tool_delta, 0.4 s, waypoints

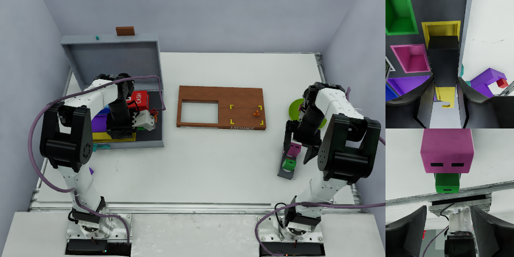R 347 870 381, -8 97 -25, 95 0 -32, 61. L -274 892 483, -2 100 -10, 6 -9 -99, 30. Camera 976, 0 87 49, 100 0 0

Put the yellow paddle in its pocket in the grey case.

R500500500500500499501 L501499503500499502487
